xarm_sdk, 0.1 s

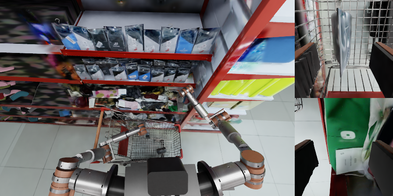R 546 -264 394, 8 -15 -99, 99 -8 9, 50. L 354 72 223, 0 -11 -99, -100 8 0, 49. Camera 25 55 1538, 48 -2 -88, -4 -100 0
right.set_servo_cartesian([545.9, -264.4, 394.1, 174.7, 7.9, 84.5])
right.set_gripper_position(596)
left.set_servo_cartesian([353.9, 72.1, 223.3, -179.8, -6.3, -94.5])
left.set_gripper_position(581)

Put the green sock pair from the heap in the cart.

right.set_servo_cartesian([546.0, -264.4, 394.2, 174.6, 7.9, 84.4])
right.set_gripper_position(592)
left.set_servo_cartesian([352.0, 74.3, 234.1, -180.4, -5.2, -95.6])
left.set_gripper_position(588)
